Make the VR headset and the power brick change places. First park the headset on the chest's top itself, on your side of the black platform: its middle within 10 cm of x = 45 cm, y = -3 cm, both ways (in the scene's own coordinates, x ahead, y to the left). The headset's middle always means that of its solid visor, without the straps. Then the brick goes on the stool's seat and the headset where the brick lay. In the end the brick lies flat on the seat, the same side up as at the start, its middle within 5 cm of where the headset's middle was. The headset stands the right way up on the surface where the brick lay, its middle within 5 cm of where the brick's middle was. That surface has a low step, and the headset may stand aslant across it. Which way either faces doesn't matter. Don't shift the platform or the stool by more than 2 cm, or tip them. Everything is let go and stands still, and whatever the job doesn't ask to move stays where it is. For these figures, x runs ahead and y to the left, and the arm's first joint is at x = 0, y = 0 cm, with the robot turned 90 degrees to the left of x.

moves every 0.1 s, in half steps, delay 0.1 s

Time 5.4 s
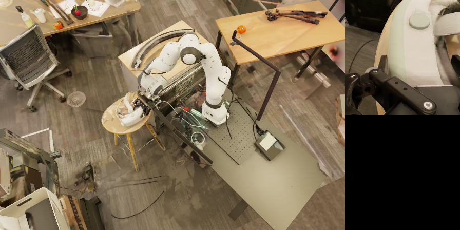C563 R430871442441560445432501573087e523734478

R497506504
R498506502
R498504502
R498502502502500500460
R499500504502500500460
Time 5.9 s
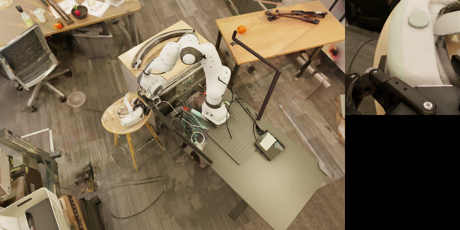C563 R430872442441560446432500573084e523734478

R500498502500500500460
R500498502500500500460
R500492502500500500460
R500484502500500500460
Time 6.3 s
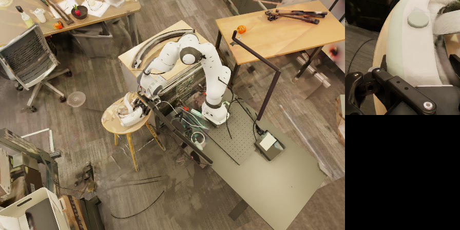C563 R430872442441560446432500573083e523734478

R507470511
R517456520
R517456520
R516456516
R513458506
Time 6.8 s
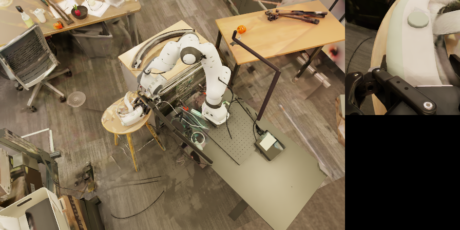C563 R430871445442561447433500574083e524733478

R510460501
R508464497
R503470496
R499478494
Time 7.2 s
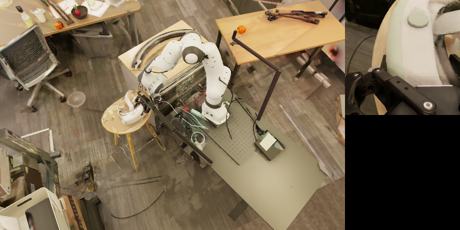C563 R432868445442562447432500574083e527731477

R497488494
R498498496
R496504499
R496506499
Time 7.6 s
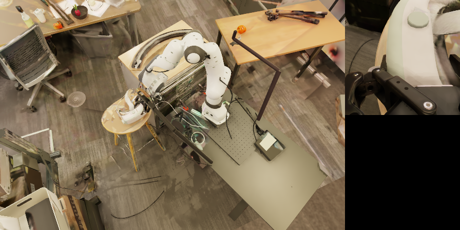C563 R432866445441560446432500573083e529729476

R496506499
R496506499
R496506499
R496506500
R494506501
R494506501
R494504501
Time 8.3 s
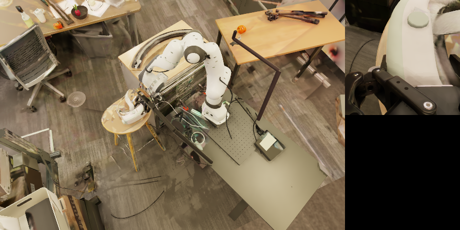C563 R432866444442560446432501573083e528729477

R494502501
R494502503
R496500502
hold
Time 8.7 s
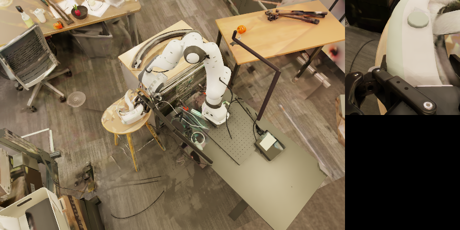C563 R432866444441560445432501574083e528730477

hold
hold
hold
R510480515
